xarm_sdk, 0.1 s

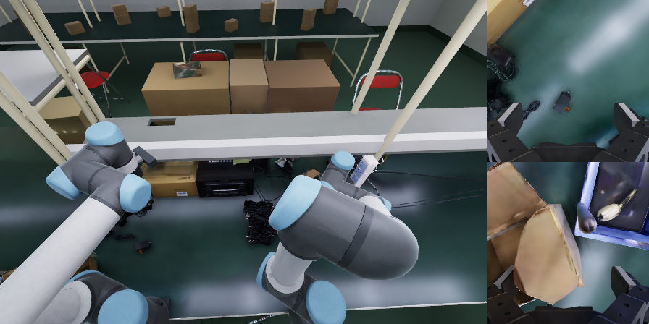R 426 -423 104, 8 0 -100, -95 -31 -8, 85. L 336 288 317, 1 0 -100, -66 -75 -1, 85. Camera -96 -50 967, 66 -2 -75, -4 -100 0
right.set_servo_cartesian([426.4, -422.5, 103.8, -175.5, -1.3, -71.7])
right.set_gripper_position(846)
left.set_servo_cartesian([335.5, 288.3, 316.8, -179.4, -0.3, -41.4])
left.set_gripper_position(849)

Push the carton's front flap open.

right.set_servo_cartesian([423.4, -423.7, 107.9, -176.0, -1.7, -71.7])
right.set_gripper_position(848)
